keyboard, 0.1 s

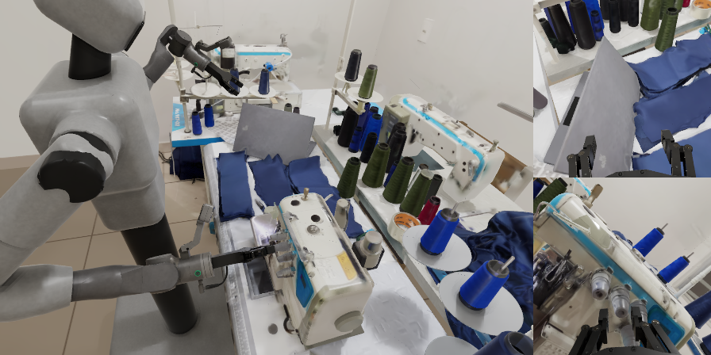R 7 595 435, 97 -5 23, 12 -75 -65, 25. L -109 476 1088, 80 59 -14, -14 -4 -99, 72. Camera 786, 0 65 76, 100 0 0

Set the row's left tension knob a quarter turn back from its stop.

R> a3 w5 k10 l2 x1
